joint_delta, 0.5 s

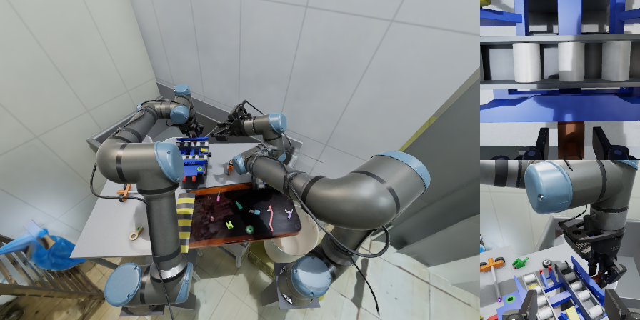R joints -60 -99 -112 -1 122 -17, 563 25 369, 39 82 -42, 90 -43 0, 65. L joints -89 -127 -67 -75 89 180, 738 179 158, -1 0 -100, -2 100 0, 44. Camera -92 -51 951, 63 -4 -77, -4 -100 2

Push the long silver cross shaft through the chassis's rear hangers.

R500500500500500500499 L500511533458500500501
